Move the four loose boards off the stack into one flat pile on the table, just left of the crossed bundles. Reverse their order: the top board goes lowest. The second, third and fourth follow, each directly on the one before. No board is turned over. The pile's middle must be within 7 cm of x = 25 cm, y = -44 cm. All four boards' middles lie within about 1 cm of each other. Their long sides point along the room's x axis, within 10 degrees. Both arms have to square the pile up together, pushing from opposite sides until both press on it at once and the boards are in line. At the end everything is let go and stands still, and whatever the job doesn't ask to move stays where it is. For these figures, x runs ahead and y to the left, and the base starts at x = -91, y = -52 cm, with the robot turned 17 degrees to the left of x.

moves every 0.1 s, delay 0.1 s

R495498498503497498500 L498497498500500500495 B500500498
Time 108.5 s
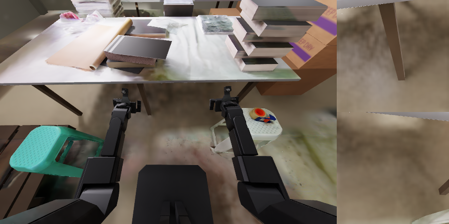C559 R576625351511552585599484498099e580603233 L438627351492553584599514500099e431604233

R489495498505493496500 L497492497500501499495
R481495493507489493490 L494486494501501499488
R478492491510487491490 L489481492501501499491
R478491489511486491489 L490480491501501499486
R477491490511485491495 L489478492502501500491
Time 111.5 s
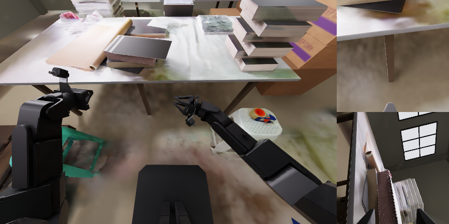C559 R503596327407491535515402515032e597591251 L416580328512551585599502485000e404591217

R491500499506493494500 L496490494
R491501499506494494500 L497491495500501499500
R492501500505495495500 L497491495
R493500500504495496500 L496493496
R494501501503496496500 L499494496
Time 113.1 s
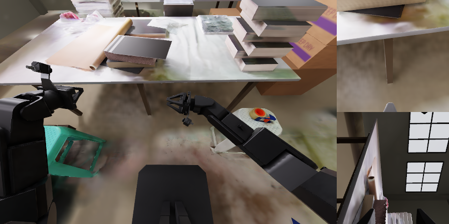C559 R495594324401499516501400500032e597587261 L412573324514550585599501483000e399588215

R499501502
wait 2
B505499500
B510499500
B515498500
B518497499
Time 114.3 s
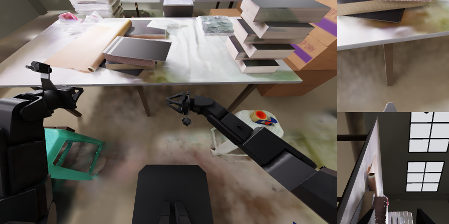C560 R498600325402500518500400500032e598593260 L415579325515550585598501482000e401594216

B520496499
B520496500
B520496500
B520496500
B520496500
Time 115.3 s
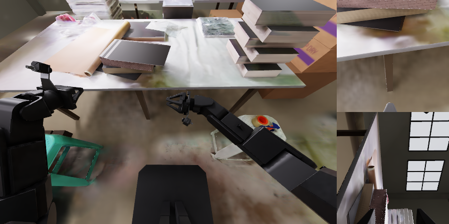C559 R496599322401500517500400500032e597592259 L414578322515550585598501483000e400593213

B520496499
B520496499
B520496500
B520496500
B520496500
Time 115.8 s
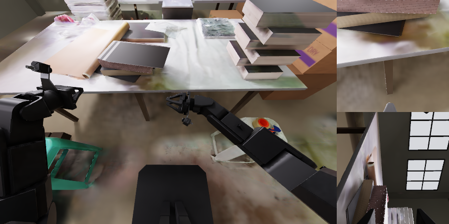C559 R498597325401500517500400500032e599590261 L415576325515550585598501482000e401591216

B520496499
B520496499
B520496500
B520496500
B520496499
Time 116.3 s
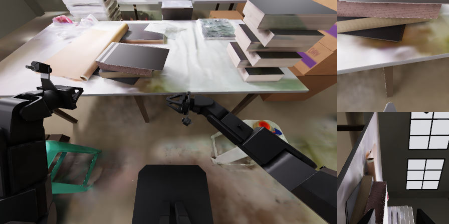C559 R498599324401500516500400500032e600592261 L415578323514550586599501483000e403593214

B520496499
B520496500
B520496500
B520496500
B520496500
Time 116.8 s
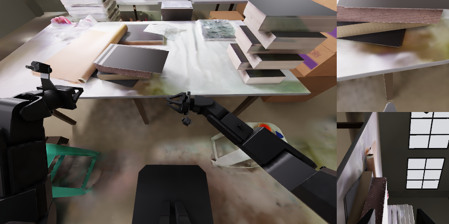C559 R502596325401500516500400500032e604590262 L420575324514550586599501483000e407590215

B520496499
B520496499
B520496500
B520496500
B520496499
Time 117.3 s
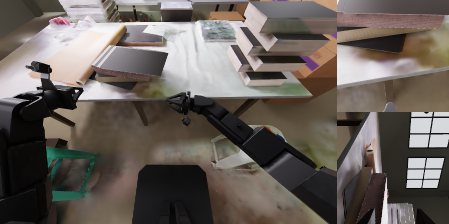C559 R499598322401500516500400500032e600592259 L416578322514550585599501483000e403592212

B520496499
B520496500
B520496500
B520496499
B520497499
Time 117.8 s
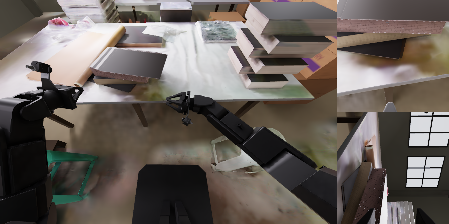C558 R497596325401500516500400500032e598590262 L414576325514550585599501483000e401590215

B520497500
B520496500
B520496500
B520496500
B520496499
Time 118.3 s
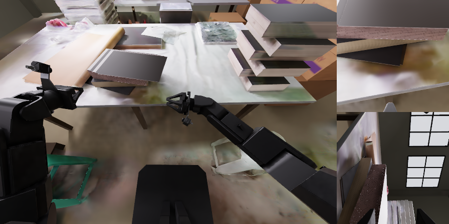C559 R497603324401500516500400500032e598596261 L414582323514550585599501483000e401597214

B520496499
B520496500
B520496500
B520496500
B520496500
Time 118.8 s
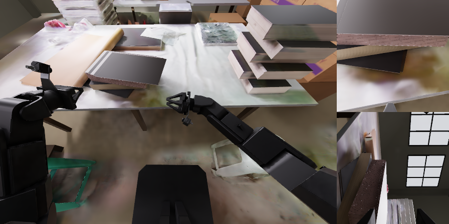C559 R497598326401500516500400500032e599591262 L415577325514550586599501483000e402591215

B520496499
B520496499
B520496499
B520496500
B520496500
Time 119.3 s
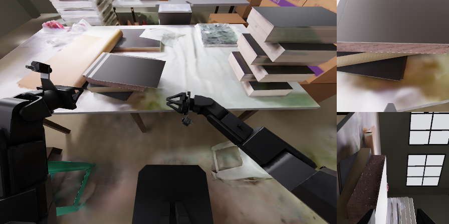C559 R498598326401500516500400500032e600591263 L416577325514550586599501483000e403592216

B520496500
B520496500
B520496499
B520496499
B520496500
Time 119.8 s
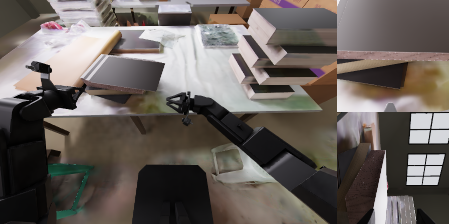C558 R496600327401500516500400500032e598593264 L414579327514550586599501483000e402594217

B520496500
B520496500
B520496499
B520496499
B520496500
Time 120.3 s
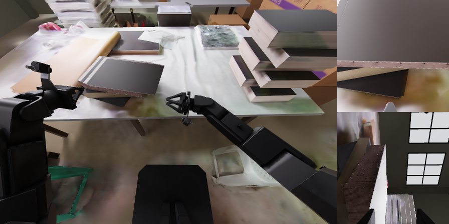C559 R494600325401500516500400500032e596593263 L412579325514550586599501483000e399594215

B520496500
B520496500
B520496499
B520496499
B520496500
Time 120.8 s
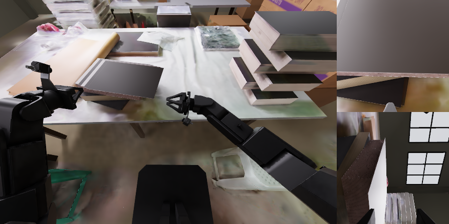C559 R497598323401500516500400500032e599591260 L415577322514550586599501483000e402592213

B521496500
B521496500
B520496500
B520496499
B520496499
